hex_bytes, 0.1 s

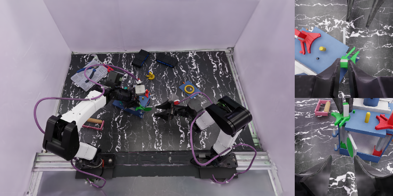R 38 852 415, -98 2 19, 19 -1 98, 37. L -56 812 435, 80 60 9, 10 2 -100, 11. Camera 962, -1 87 50, 100 1 0

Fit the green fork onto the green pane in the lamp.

80080080080080080C8EF7FB8027FD8B77F976DFFF
